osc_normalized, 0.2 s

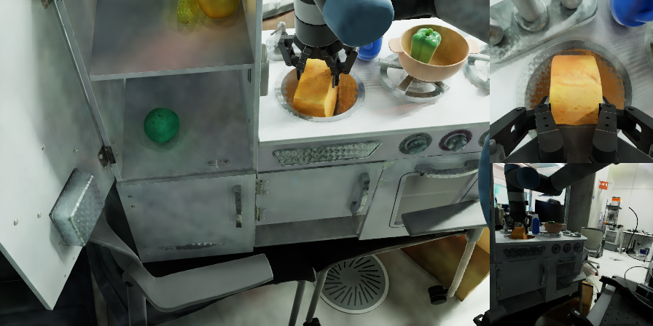R 809 -15 113, 4 -15 -99, -68 -72 8, 46. Camera 248 402 725, 56 -27 -78, -43 -90 0

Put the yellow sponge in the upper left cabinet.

[-0.043, 0.003, 0.190, 0.000, 0.000, 0.000, 0.87]
